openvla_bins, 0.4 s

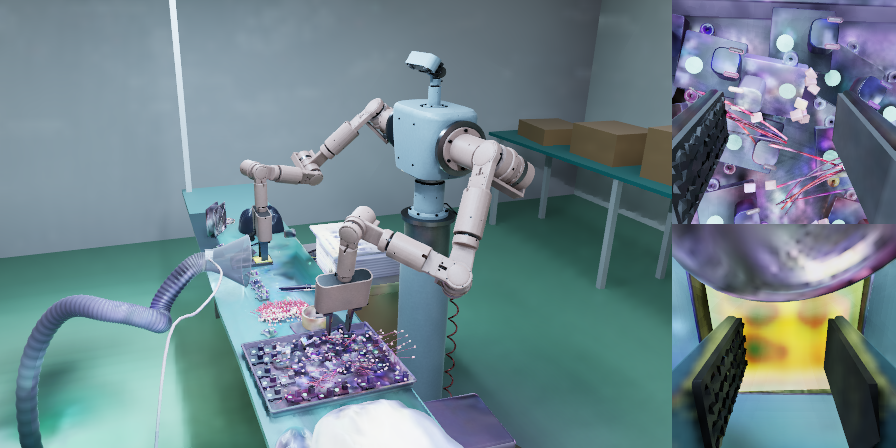R -270 123 2204, 0 94 34, -30 -32 90, 34. L 6 287 1634, -9 81 57, 94 -12 32, 48. Camera 891, 0 -94 -34

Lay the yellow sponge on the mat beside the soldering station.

147 98 123 128 128 128 0 132 105 116 128 128 128 149
